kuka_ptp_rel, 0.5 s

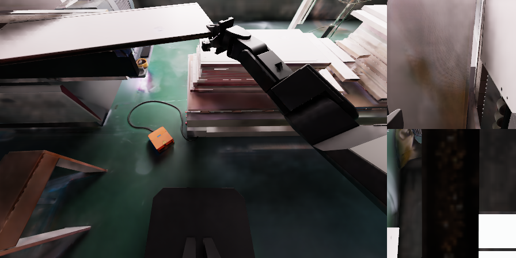R joints -56 14 44 -62 47 12 -8, 813 -31 366, 80 61 -1, 0 1 100, 18. L joints 21 -106 -60 85 22 36 18, 494 667 455, 100 8 0, 0 1 -100, 68. Torso joints 120. Base. Camera 222 26 589, 51 1 -86, 1 -100 -1

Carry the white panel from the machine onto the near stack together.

R: PTP_REL {A1 1.76, A2 3.55, A3 -1.19, A4 -3.81, A5 -1.00, A6 0.90, A7 1.05}
R: GRIP(0.0)
L: GRIP(70.0)
